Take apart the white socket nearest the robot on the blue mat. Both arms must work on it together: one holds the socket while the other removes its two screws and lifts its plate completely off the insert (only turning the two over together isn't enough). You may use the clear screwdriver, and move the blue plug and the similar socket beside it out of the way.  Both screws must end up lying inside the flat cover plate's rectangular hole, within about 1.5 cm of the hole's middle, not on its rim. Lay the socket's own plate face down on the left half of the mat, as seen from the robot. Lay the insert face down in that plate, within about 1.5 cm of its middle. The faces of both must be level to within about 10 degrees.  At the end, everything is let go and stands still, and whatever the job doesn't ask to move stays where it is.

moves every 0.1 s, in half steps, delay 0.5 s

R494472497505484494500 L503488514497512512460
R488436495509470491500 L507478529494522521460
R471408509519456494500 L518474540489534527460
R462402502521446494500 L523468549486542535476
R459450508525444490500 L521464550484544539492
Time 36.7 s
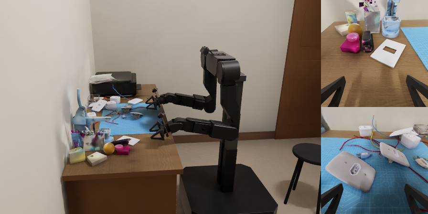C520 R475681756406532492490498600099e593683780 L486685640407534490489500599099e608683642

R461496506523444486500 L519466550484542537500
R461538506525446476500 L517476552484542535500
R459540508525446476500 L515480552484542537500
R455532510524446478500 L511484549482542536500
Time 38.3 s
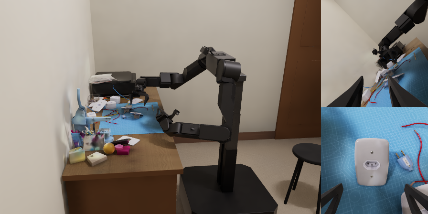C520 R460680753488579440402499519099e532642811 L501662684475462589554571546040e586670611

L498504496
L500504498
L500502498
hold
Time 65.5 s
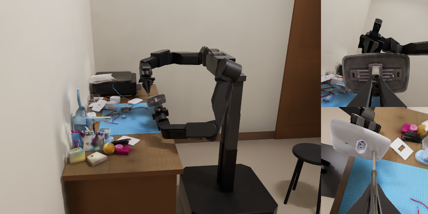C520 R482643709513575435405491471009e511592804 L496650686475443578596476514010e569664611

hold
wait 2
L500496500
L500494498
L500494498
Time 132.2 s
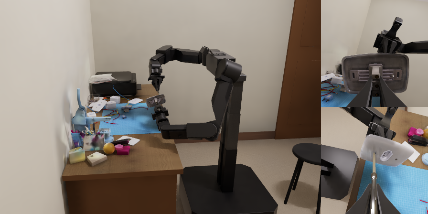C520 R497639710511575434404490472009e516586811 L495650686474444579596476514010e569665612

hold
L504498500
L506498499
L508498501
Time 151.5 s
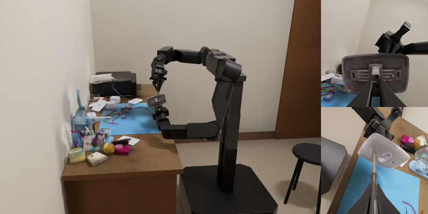C520 R498640709501574433412468464009e517588813 L496650685474444579596476514010e570665611

R502502504
R502504504
R502504502
R500502502
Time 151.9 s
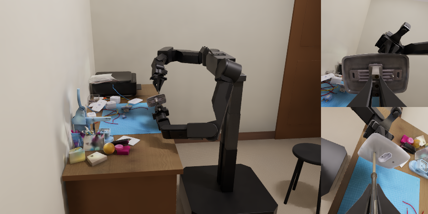C520 R498640709500573432412468465009e517588814 L496650685475444579596476514010e570665611

hold
hold
L504502498
L508502497
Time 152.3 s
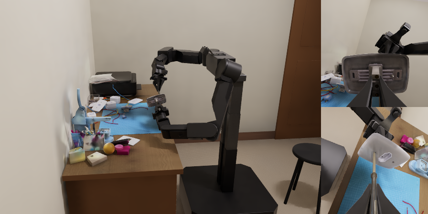C520 R499640710500573431412467465008e518589814 L496650686475444579596476513010e570665611

L506502499
L506498499
L504498498
L504498498
L504498498
L504498498
L504498498
L504498498
L502498498
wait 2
R498500500502502496492
R498500500503504490492
R492496499503506486492
R488498501504508484492
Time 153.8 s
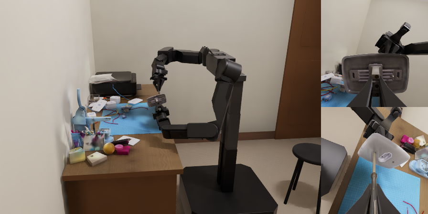C520 R499640710500573432412468465009e518589814 L497650686475444579596476514010e570666611

R488500499506506484492 L496504498
R486498497507506487492 L496504498
R486496495505504494492 L496504496
R486498495 L498504496
R488498497
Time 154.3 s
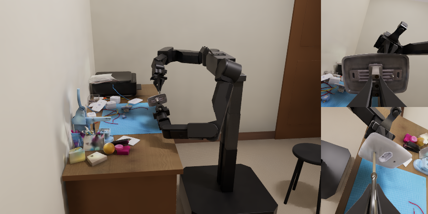C520 R500640710505573432409476467008e518589814 L498649686476444579596476513010e571666611

R488498495
R488498495
R488498497
R490496497
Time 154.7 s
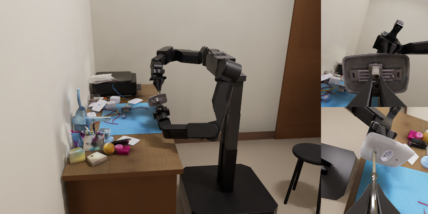C520 R500640710509574433406485470008e517588813 L497649686476444579596476513010e571666611

R492496497
R494496497
R498496498
hold
hold
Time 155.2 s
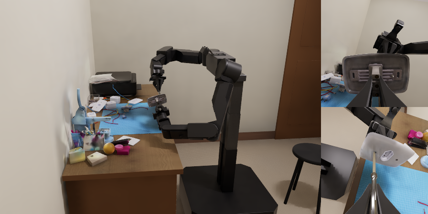C520 R499640710509574433406485470008e517587813 L497650686475444579596476513010e571666611

hold
hold
L496500504
L491498507
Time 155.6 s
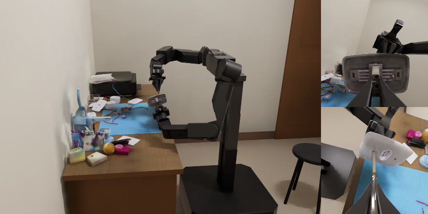C520 R498640710509574434406484470008e516587812 L497650686475444579596476514010e571666611

L493500505
L496500504
L498498504
L498498504
L497498506
L497500506
L498498504
L500500504
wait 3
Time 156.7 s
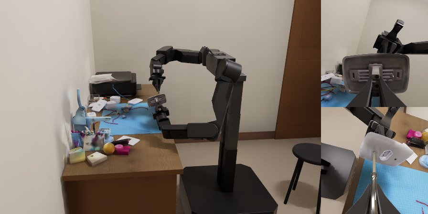C520 R498640710509574434406484470008e516587812 L496650685474444579596476514010e570666611

hold
hold
hold
R500502498
hold
R502502496
R502502496
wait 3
R500502498500498504492
R502502498499496506492
R502502500499496508492
R502502500497496508492
R506500501497496508492
R506500503497496508492
R506500503495496508492
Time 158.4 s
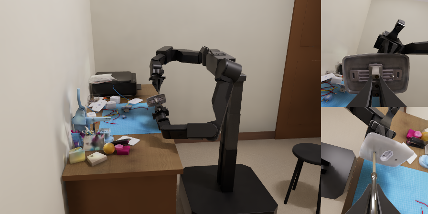C520 R498640710508575434406483470009e516587812 L496650686474444578596475514010e570666612

R506502503495498508492
R508504505495498506492 L502498502
R509506507495498506492 L504498502
R507504507495498506492 L504498504
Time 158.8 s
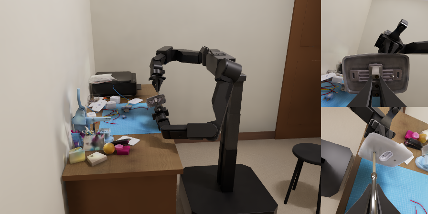C520 R497640710505575434408477467009e516587812 L495650686473444579596475515010e570666612

R509504507495498506492 L504498504
R507504507 L504498504
R510506505 L504498504
R507506507 L504498504
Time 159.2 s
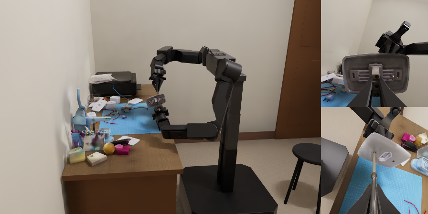C520 R497640709501574433411470465009e517587812 L495650685473444578596475515010e570666612

R507504507 L504498504
R507504507 L504498504
R507504507 L504498504
R507504507 L504498504
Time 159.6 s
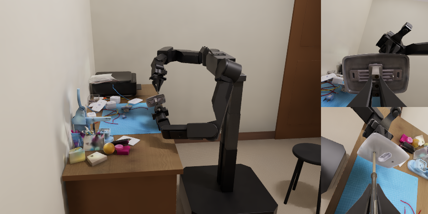C520 R497640709499574432413466464009e517588813 L495650685473444578596475515010e570666612

R508504503 L504498504
R508504503 L502498504
R508504505498498502492 L504498504
R508504505497496508492 L504498504
R508504505497494508492 L504498504
R510504505497496508492 L502498502
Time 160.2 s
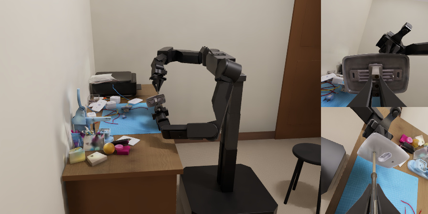C520 R497640709499573432413466465009e517588813 L495650685473444578596475515010e570666612

R508504505495496510492 L504498502
R510504505495496510492 L502498504
R510504505497496508492 L502498502
R508504505497494508492 L502498504
R508504505497496508492 L502498502
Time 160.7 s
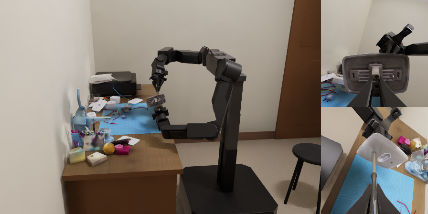C520 R497640709497572431416460463009e518589814 L495650685473444578596475515010e570666612

R508504505497496508492 L502498502
R510504505495496510492 L502498502
R507504507495496510492 L502498502
R508504505497496508492 L502498502
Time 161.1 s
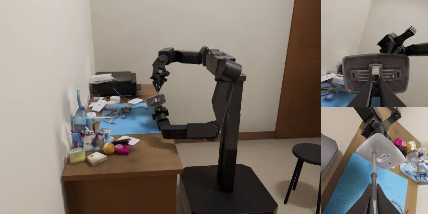C520 R497640709493570429421453461009e519590815 L495650685473444578596475515010e570666612

R508504505497496508492 L502498502
R508504505497496510492
R508506505497496510492
R508504505497496510492 L502498502
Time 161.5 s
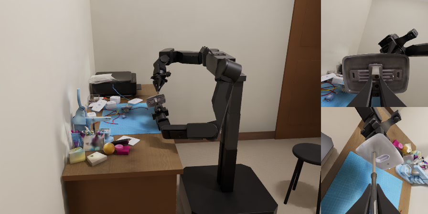C520 R497640709490568427426446460009e519591817 L495650685473444578596475515010e570666612

R508506505495496508492 L502498504
R508506505 L502498502
R508504505 L502498502
R507504507 L502498502
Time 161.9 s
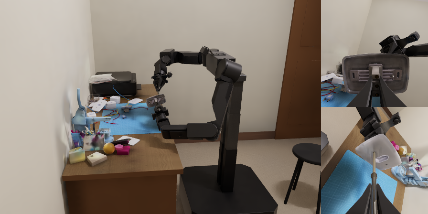C520 R497640709487566426432439458008e520593818 L495650685473444578596475515010e570666612

R505504507
R506504505
R504504502
R504504502
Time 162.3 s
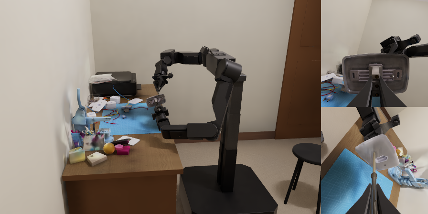C520 R497640709485564424436435458008e521594819 L495650685473444578596475515010e570666612

R502502502
R502502502500498504492
R500500502499496510492
R500500502497496510492
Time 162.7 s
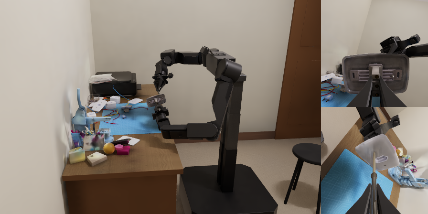C520 R498640709485563424436435459009e521594819 L496650685474444578596475514010e570666612

R498500502497496510492
R500502502497498510492
R498500502497498512492
R500500502499496512492
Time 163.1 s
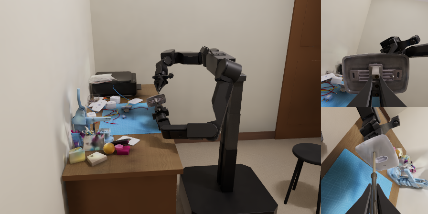C520 R498640710484563424438433458009e522594819 L496650686474444579596476514010e570666612

R498500502499496512492
R498500502497496512492
R498500502497496510492
R498500502497496510492
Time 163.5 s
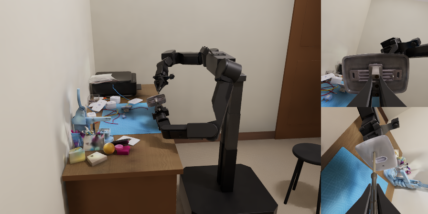C520 R498640710482560422444428458009e523595820 L496650686474444579596476514010e570666612

R498498502497496512492
R500502502499498506492
hold
hold
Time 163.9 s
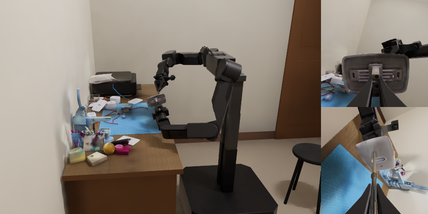C520 R498640710480557420452423458009e524596821 L496650686474444579596476514010e570666612

R496498502
R496498502
hold
hold
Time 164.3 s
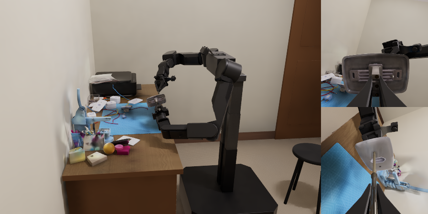C520 R498640710479554419457420458009e524597822 L496650686474444579596476514010e570666612

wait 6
R498498500499500508492
R498500500497496512492
R502500500495496512492
R502504502495496510492
R502504500497496510492
R500502500497498510492
R500502500495496512492
R500502502495496512492
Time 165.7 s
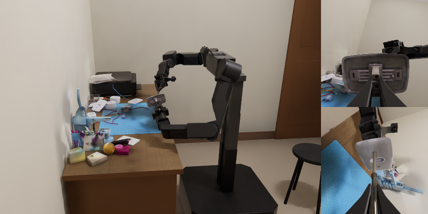C520 R497640710477553418464417457009e525597822 L496650686474444578596476514010e570666612

R502502500495498510492
R500500500495496512492
R500502502497496512492
R500502502497498510492
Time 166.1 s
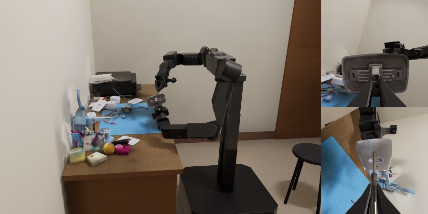C520 R497639710476548416473413458009e526599823 L495649686474443578596476514010e570666612

R500500500495496512492
R500502502495496512492
R500504502495498510492
R500502502495498512492
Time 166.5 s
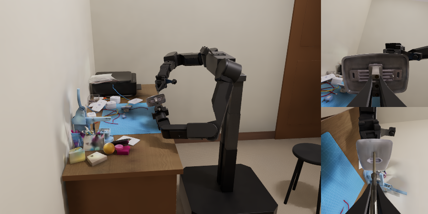C520 R497639710475544414483410459009e527600824 L495649686474443578596476514010e570666612

R500502500497498506492
hold
hold
hold
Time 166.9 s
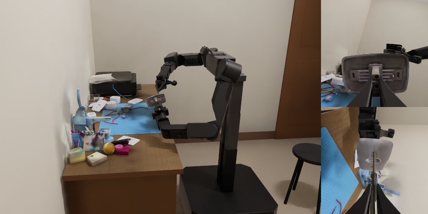C520 R497639710474540412493408461009e527601825 L495649686474443578596476514010e570666612

R498500500498500504492
R498500500497496510492
R498502500495496512492
R498502500495496512492
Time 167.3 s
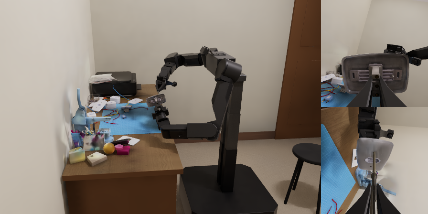C520 R497640710474537411497408462009e528602825 L495649686474444578596476514010e570666612

R500504500497494512492
R498502500497494514492
R498502500495496512492
R498504500497496512492
R498502500497496512492
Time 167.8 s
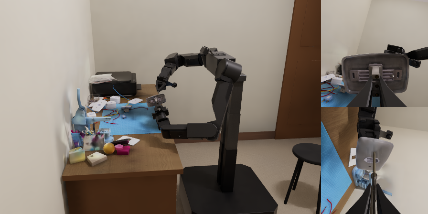C520 R497640710474534410505407464008e528603826 L496649686474443578596476514010e570666612

R498500500495496512492
R500502498497494514492
R498504500497494512492
R498502500495496512492
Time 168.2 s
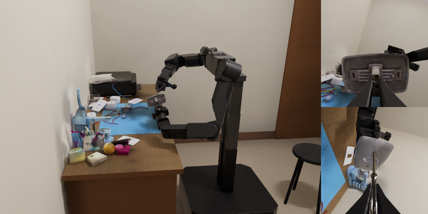C520 R497640710475529408515407467008e529605826 L496649686474443578596476514010e570666612

R498502500497496514492
R500504498497494512492
R498502498497494512492
R498504498497498506492
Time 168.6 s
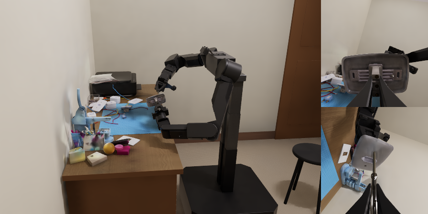C520 R497640710476525406525408469008e529606826 L496649686474443578596476514010e570666612

hold
hold
hold
hold
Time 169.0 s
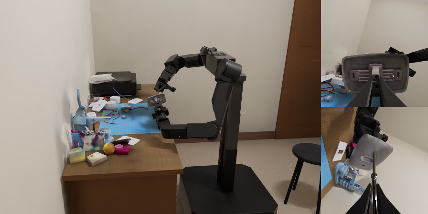C520 R497640710478520405534410473008e530607826 L496649686474443578596476514010e570666612

hold
hold
hold
R500502500499498506492
R500500500497496512492
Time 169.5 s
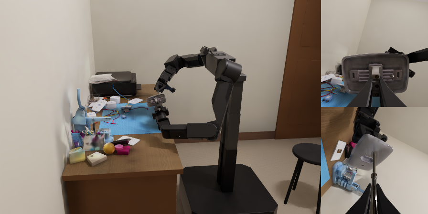C520 R497640710478519404536410474008e530608826 L496649686474443578596476514010e570666612

R500500500497494514492
R498500500497494514492
R496498500497496512492
R496500498497496512492
R498500498497496514492
R498500496495494514492
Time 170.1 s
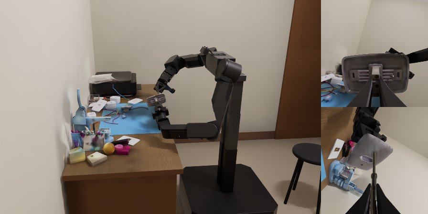C520 R497640710479516404542413476008e530608826 L496650686474443578596476514010e570666612

R498500496495494512492
R497500494497496512492
R497500492499498508492
R497502494
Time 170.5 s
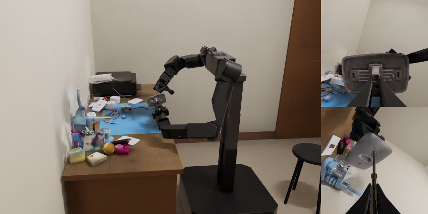C520 R498639710481512403552417479008e530609826 L496650686475443579596476513010e570666612

R499502494
R499502494
R499502494
R499502494
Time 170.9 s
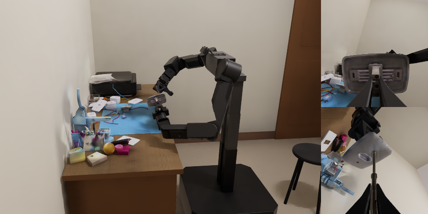C520 R498639710484509402560421483008e530610826 L496649686475444579596476513010e570666612

R499502494
R500500496
R502500496
R502498496
R502498496
R502498496497496506492
R502498496497494512492
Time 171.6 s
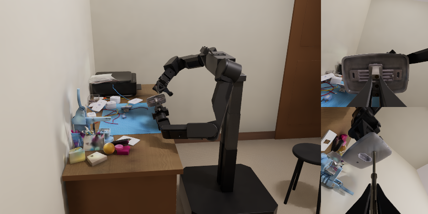C520 R498640710484508402560422483009e530611826 L496650686474444579596476514010e570666612

R500500498497494512492
R502500498497494512492
R500498500495494514492
R500498500495494514492
R500498500497496512492
R500498500497496512492
